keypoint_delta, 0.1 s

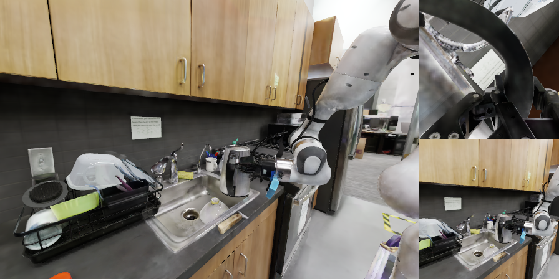R 104 212 643, -96 0 29, -21 -66 -72, 35. Camera 558, 1 17 99, 100 -3 0

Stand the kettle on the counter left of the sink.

R481493471489474468505521517
